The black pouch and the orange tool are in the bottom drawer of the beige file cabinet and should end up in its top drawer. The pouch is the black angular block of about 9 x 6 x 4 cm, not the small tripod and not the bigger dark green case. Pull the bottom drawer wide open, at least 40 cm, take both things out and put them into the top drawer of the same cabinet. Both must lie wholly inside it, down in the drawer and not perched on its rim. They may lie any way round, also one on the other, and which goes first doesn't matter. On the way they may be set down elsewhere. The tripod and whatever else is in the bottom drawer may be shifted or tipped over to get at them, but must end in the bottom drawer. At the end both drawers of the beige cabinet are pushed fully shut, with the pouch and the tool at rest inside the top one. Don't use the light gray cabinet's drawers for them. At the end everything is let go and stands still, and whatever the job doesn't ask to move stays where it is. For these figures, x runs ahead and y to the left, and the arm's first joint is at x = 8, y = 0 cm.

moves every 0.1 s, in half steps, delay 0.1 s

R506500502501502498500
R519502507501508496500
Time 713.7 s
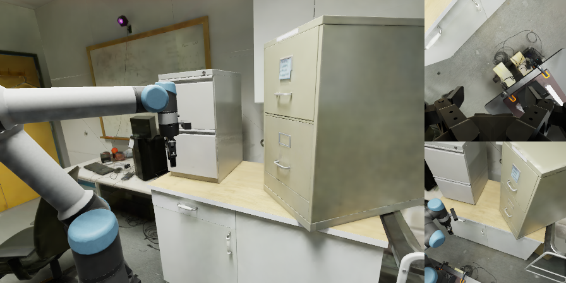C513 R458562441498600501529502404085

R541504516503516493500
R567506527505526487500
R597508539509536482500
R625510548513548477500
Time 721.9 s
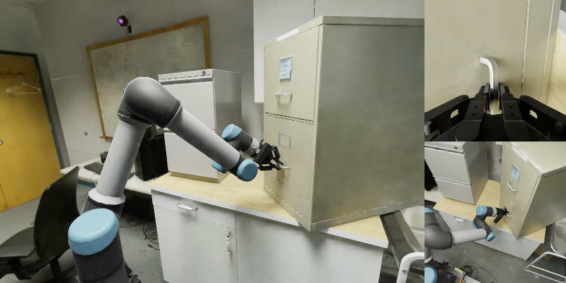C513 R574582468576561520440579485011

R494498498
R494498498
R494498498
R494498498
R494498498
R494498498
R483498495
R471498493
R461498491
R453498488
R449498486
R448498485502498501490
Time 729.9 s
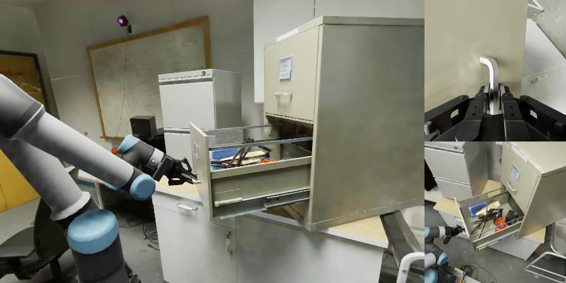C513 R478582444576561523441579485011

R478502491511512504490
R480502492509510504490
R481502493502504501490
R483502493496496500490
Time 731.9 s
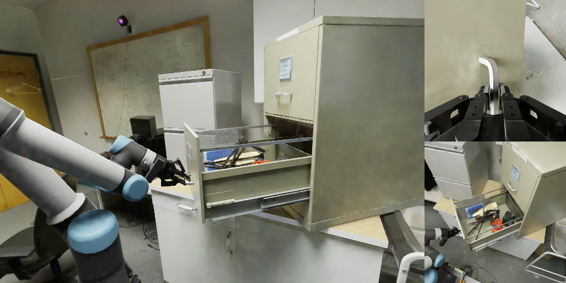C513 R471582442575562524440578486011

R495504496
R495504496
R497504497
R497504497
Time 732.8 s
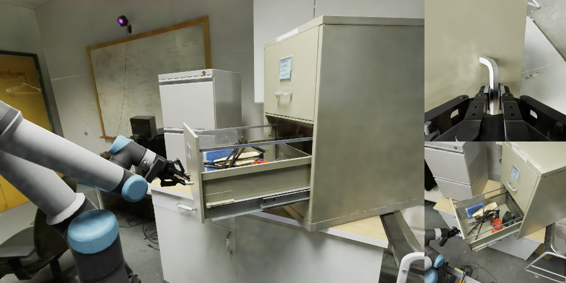C513 R471582442574562525440578485013

R482484491498500499510
R467466485496498500500
R450430475491492501500
R439400469486486499500
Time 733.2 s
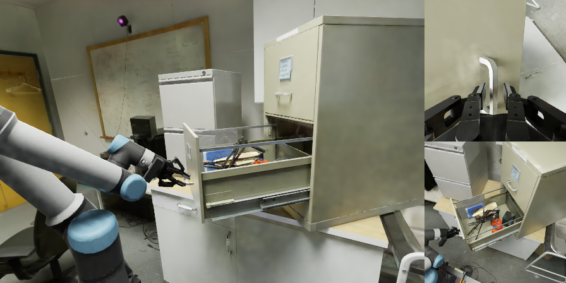C513 R469580441574562525440578484026

R441368464477478499500
R445346459470470499500
R458336459464462498500
R469334460459458501500
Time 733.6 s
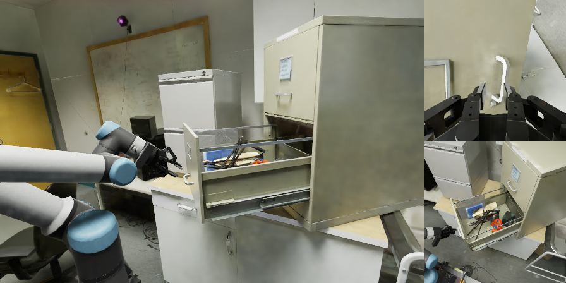C513 R463566438572564525442576473026

R483344463458454503500
R493354465455454504500
R502368468457452506500
R509380471456452508500
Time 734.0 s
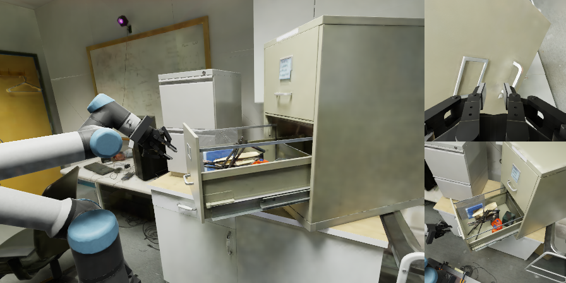C513 R461548433567570526448569449026

R519396475457452511508
R523408479456452513508
R533420483457452515514
R539430488457452515514
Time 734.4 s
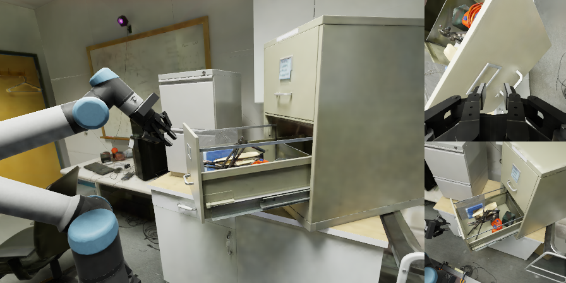C513 R463535430559577525458555428029

R549438491458452518514
R556442494460452519512
R565444498461452521514
R575446502461452521512
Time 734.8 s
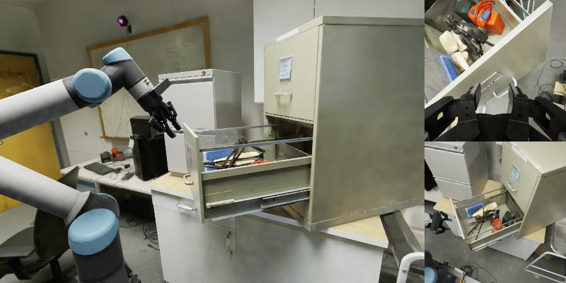C513 R468527429548585521471538412042

R584446506463452522513
R591444509463450522512
R599440512465450523513
R606436515465448523511
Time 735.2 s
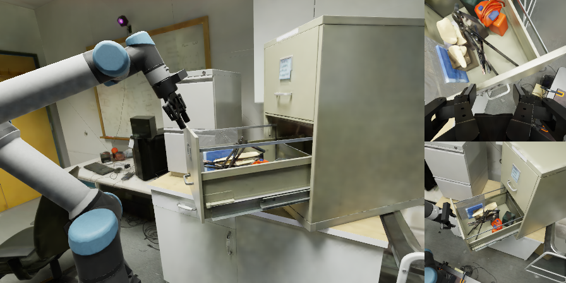C513 R477520430536592516488522403054

R612432517467448523511
R617428519468448522510
R613430519472450521505
R608434520475454518500
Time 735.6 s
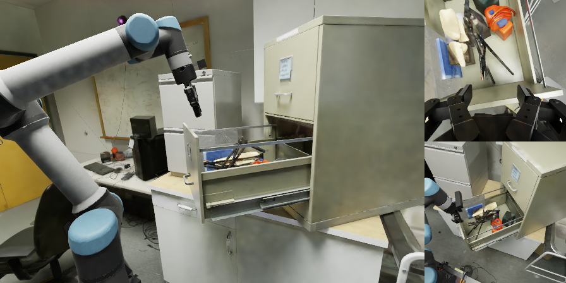C513 R490512432525596509508508401064

R580452515484468513500
R553468508490478509500
R529482503493488506500
R515492500497494503500
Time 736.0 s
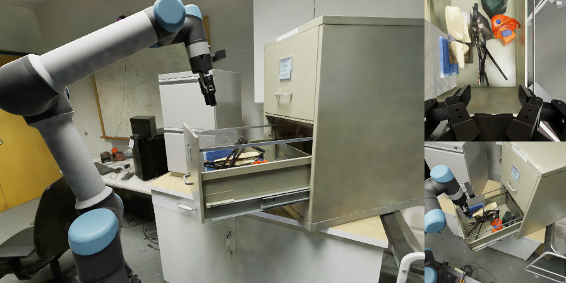C513 R501506435518598505523501403067

R507496499
R503498499
hold
hold
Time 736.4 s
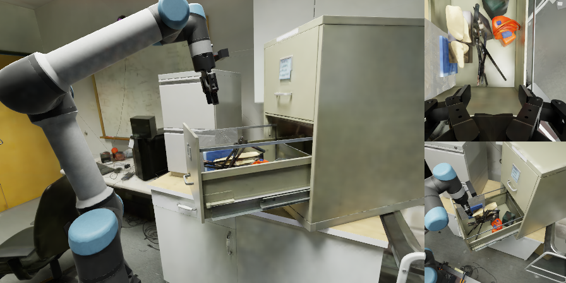C513 R502505435517598504525500403067

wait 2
R503502499
R509510499498494499500
R518522499496486500500
R529536499493476501500
R539552499488464502500
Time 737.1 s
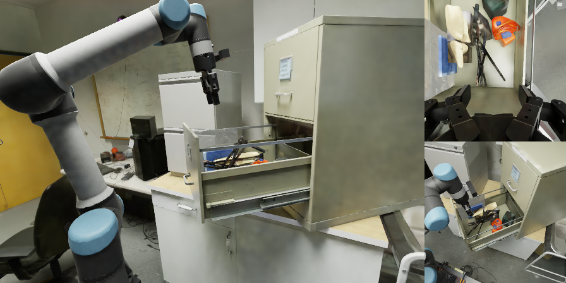C513 R503506434517599504527499404067

R551566497486454503500
R560580496484444502500
R565594494483436504500
R570606491481430505500
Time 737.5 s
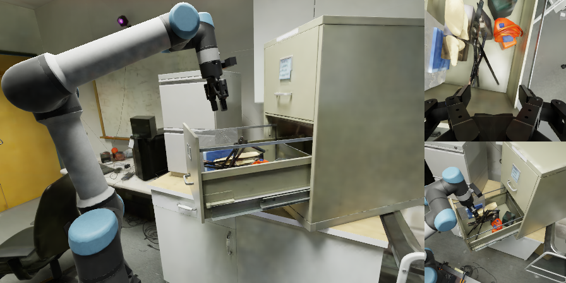C513 R509513434515599501544494410067

R572614488480424507500
R571622485480420507500
R569626483479418509500
R566630481479416509500
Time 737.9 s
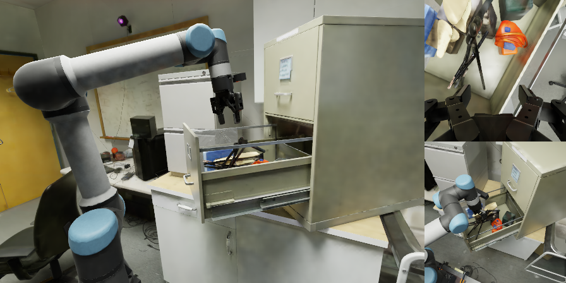C513 R517526433513599498569489428067

R560630479480418512500
R554628478482418512500
R548624476482422512500
R541618478484426513500
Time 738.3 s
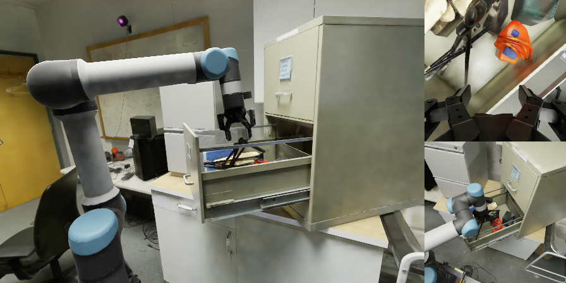C513 R525541430510599493589488457067

R535610477487432512500
R530600480487440512500
R523586481489448511500
R517570485492458510500
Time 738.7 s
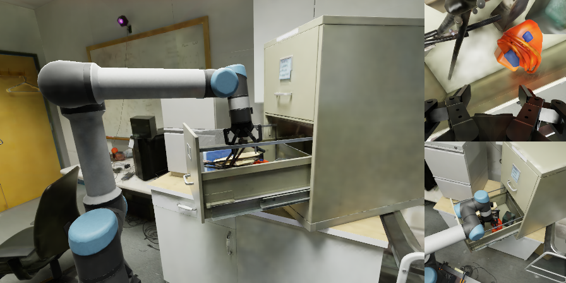C513 R529554428508599490598491485067

R511552489493470506500
R507534492496480505500
R504522495499488502500
R501512498499494502500
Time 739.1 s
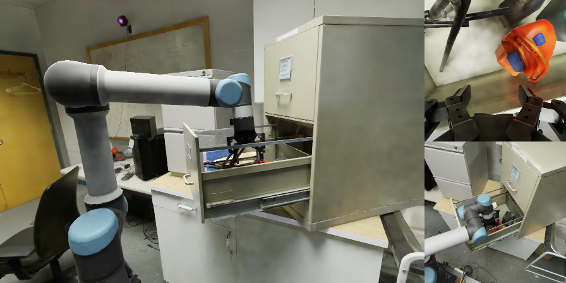C513 R531560426507599488600493500067

R500508500
R500506500
R499506502
R499504502
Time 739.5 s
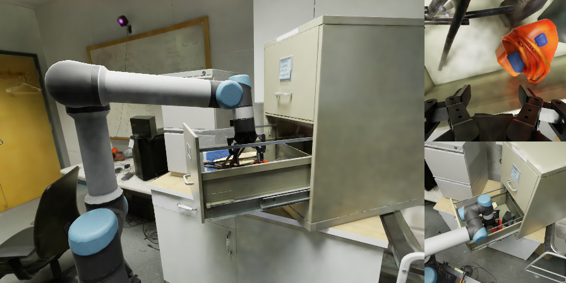C513 R531561426506599488600494502067

hold
hold
hold
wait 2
R500508500500500500460
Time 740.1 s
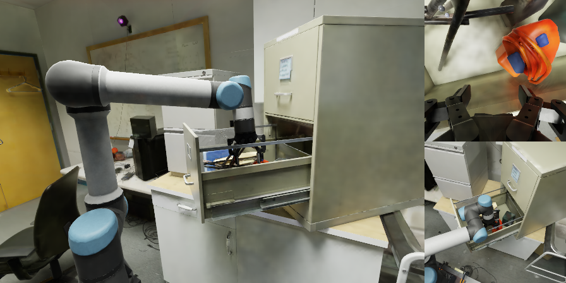C513 R531561426506599488600494502067

R501516498501498498460
R503522499499498497460
R503528497
R503530497499498497460
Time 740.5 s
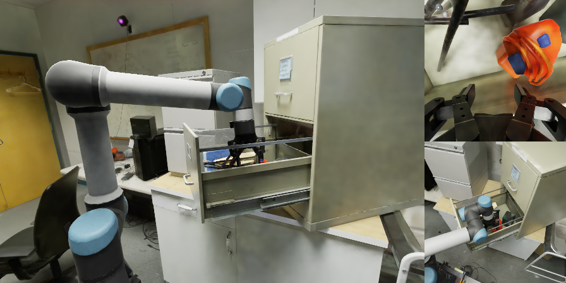C513 R531563426507599488600494502048

R504532495498498499460
R504532495498498499472
R504528495498498499473
R504528495498498499482
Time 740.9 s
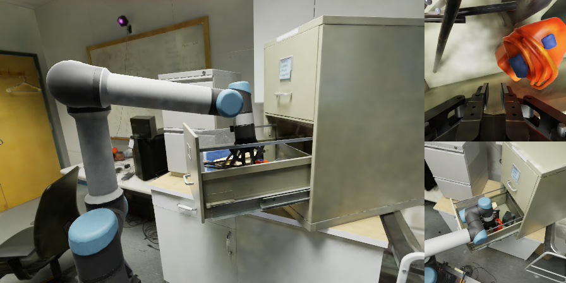C513 R531567426507599488600493503012

R504528495498498499495
R504530495
R502532494
R502532494
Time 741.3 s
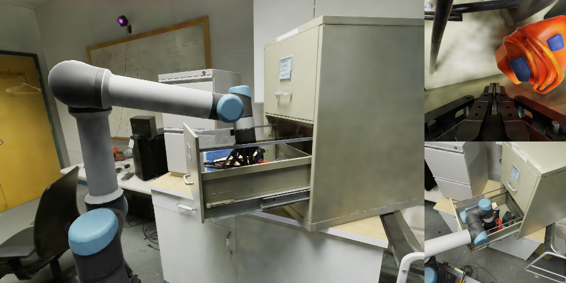C513 R532570425508599487600493504001

R502532494
R502532494
R502528494
R502528494
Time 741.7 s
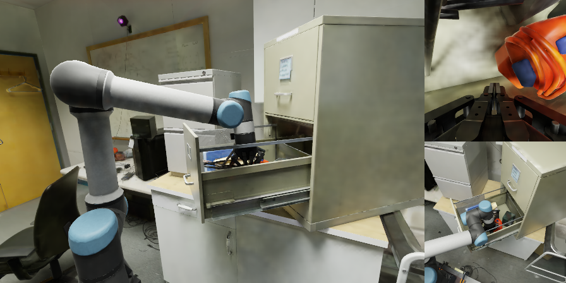C513 R532574425508599487600493504001

R503530493
R503530493
R503532493
R503532493
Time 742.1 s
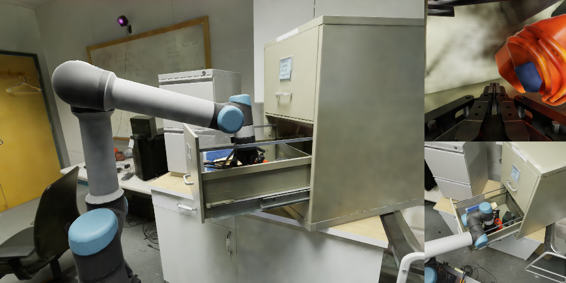C513 R532578425508599487600493504001

R503532493
R503532493
R502532494
R502526494
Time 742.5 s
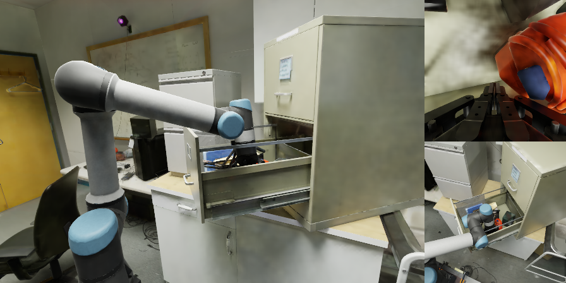C513 R532581424508599487600493504001

R506518500503498499499
R509510506505496498499
R511506511509494499499
R512504513509492499499
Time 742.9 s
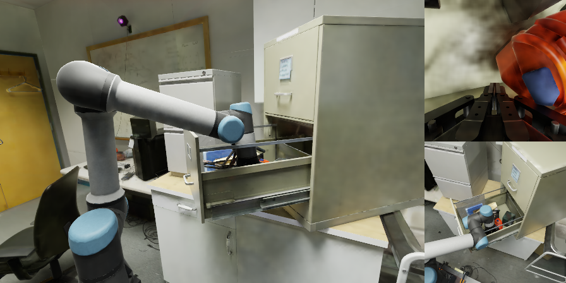C513 R533584425508599488600492505001

R512502513509492499499
R510502513509492499499
R509502510507494499499
R509500510507494499499
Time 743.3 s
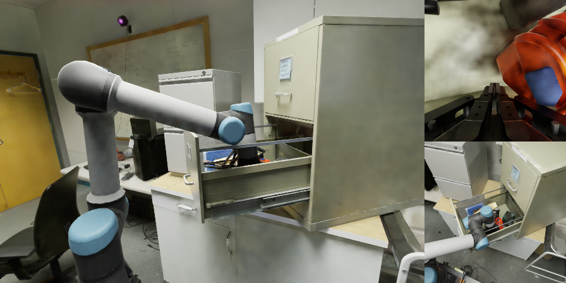C513 R534584426509599492599492508001

R507500509507496499499
R507500509507496499499
R508502507507496499499
R506502507504496500499
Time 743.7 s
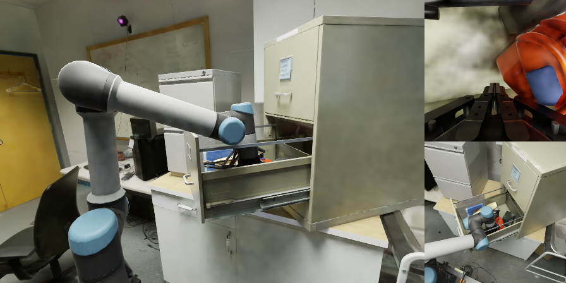C513 R535584428510599495599491509001

R506502507504496500499
R506502507
R506500507504496500499
R507500505
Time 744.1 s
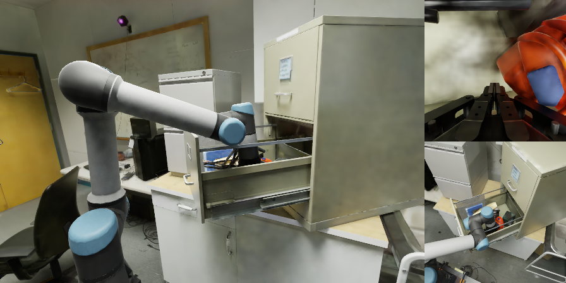C513 R535585429510599497599490511001

R507498505504496500499
R507498505505496498499
R509498506505496498499
R508498507505496498499
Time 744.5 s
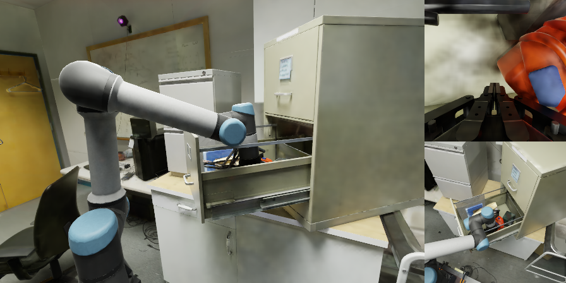C513 R536585430510599499599490512001

R506498507
R505500504
R504500501
hold
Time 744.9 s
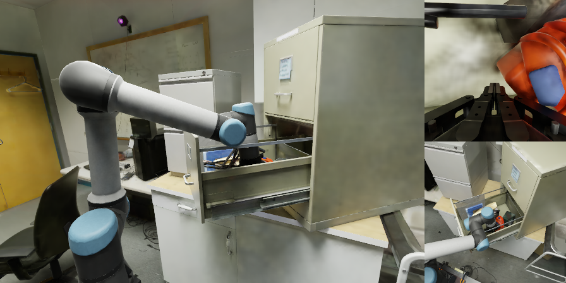C513 R536584431511599501598489514001

hold
R500472494
R497446490
R495426491500514500499
R493412497501530498499
R491412501499544497540
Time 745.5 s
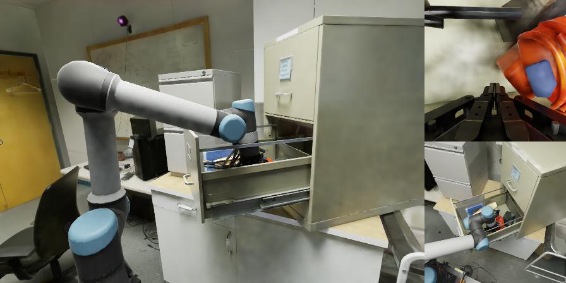C513 R536580430510599501599489512001

R491416505499552497540
R491426507499556497540
R490434509499558497540
R489442511499560497540
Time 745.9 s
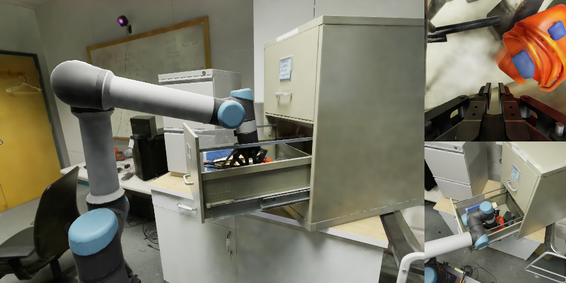C513 R535571430511599499599489492019

R489450511497560497540
R489456511498560495527
R487462510498560495526
R487468510498560495518
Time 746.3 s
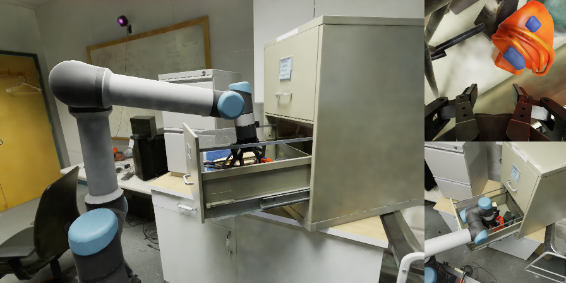C513 R534566431511599495594488468056

R487470512497562497505
R487474512497562497500
R488476513499562497500
R492482510499546497500
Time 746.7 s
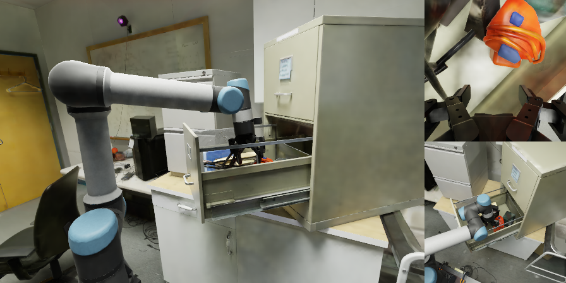C513 R533563433510599492582487445067

R493486506499530497500
R497490503499516497500
R497494503498508499500
R499494502
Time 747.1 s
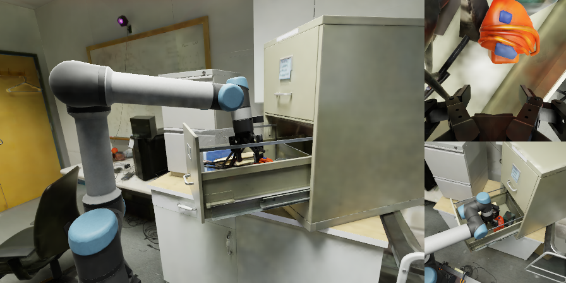C513 R532562433510599490573486433067

R499496502
R499496502
hold
hold
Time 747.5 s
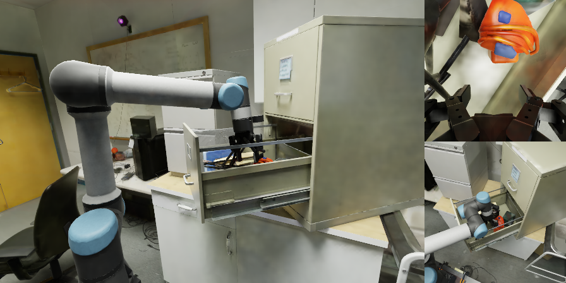C513 R532561434510599489572485432067

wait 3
R506506500503498499500
R510512502503496499500
R516518502505494498500
R521524502505492498500
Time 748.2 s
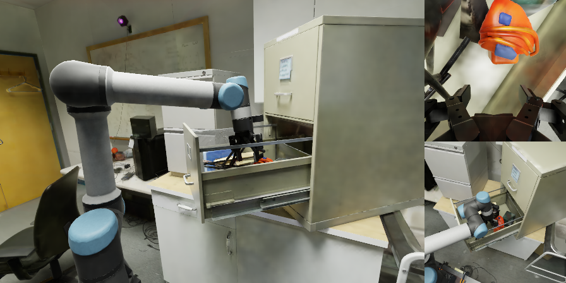C513 R532561434510599489573485433067

R523526503505492498500
R523528503505492498500
R523528503505492498500
R523528503507492499500
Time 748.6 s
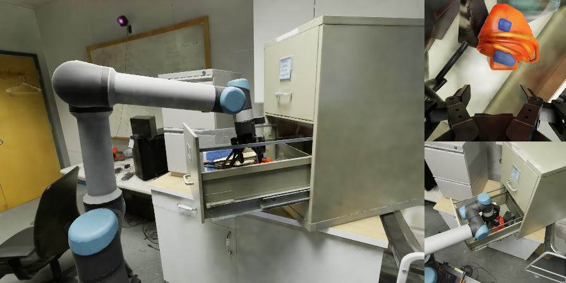C513 R535564435512599492575486435067

R523528501507490499500
R517522500504492500500
R518524499
R516524498
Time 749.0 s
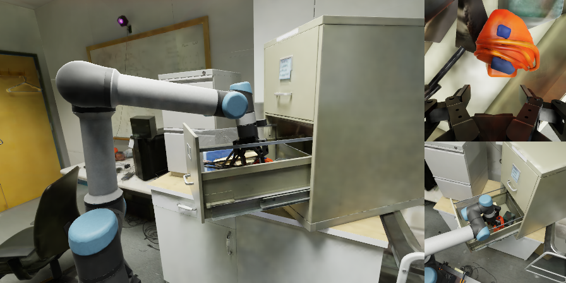C513 R537567435513599495577487438067

R516528498
R517530496
R517532496
R517532496
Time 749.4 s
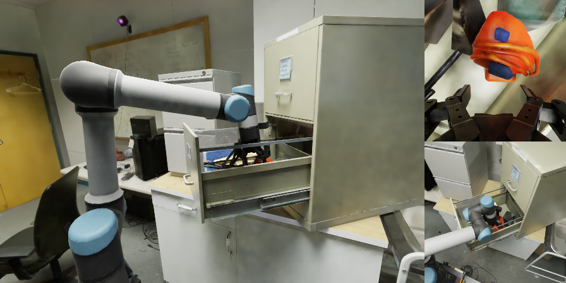C513 R539569435513599495578487439067

R514528497
R512528496
R510528497
R508530497
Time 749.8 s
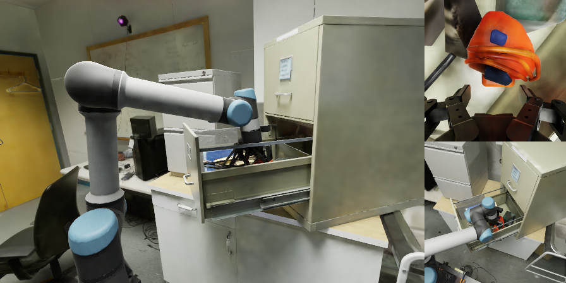C513 R541572435513599495578487439067

R506530496
R506530496
R506528496
R506526496
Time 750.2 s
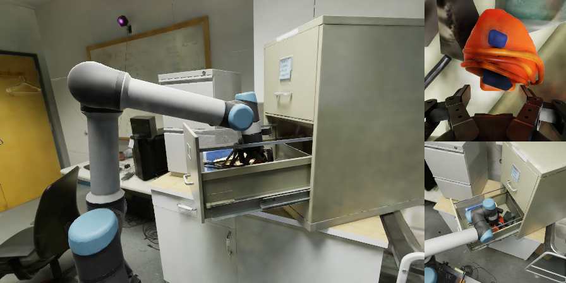C513 R542576435513599495578487439067

R506524496
R504522495
R503520497
R503518497
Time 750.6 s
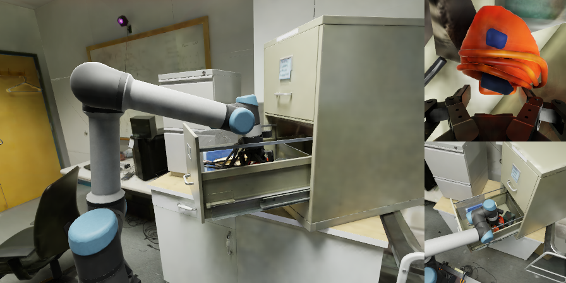C513 R542578435513599495578487439067

R503516497
R503516497
R501514496
R501514496
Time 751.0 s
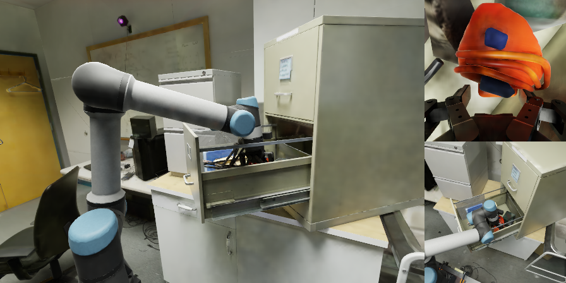C513 R543580435513599495578487439067

R501512496
R501512496
R501512496
R501512496
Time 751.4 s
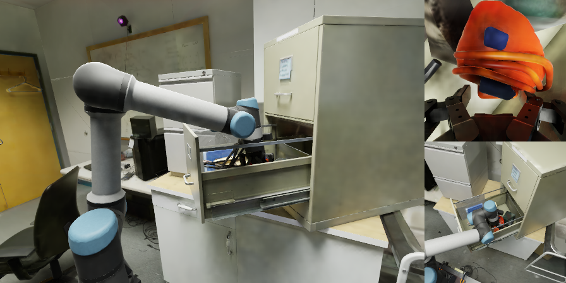C513 R543581435513599495578487439067

R501512496
R503512497
R503512497
R503512497
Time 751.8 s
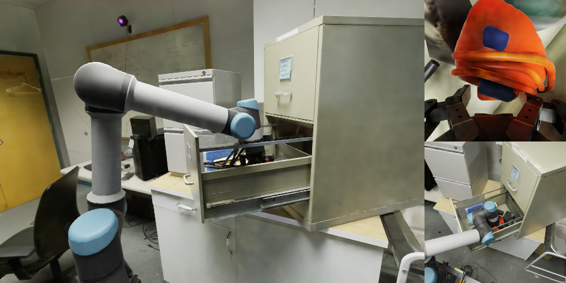C513 R543582435513599495578487439067

R501512496
R501510496
R500508496
R500506496
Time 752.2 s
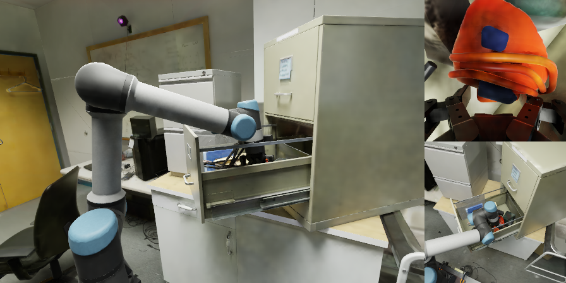C513 R543582435513599495578487439067

R500506496
R501504496
R501504496
hold
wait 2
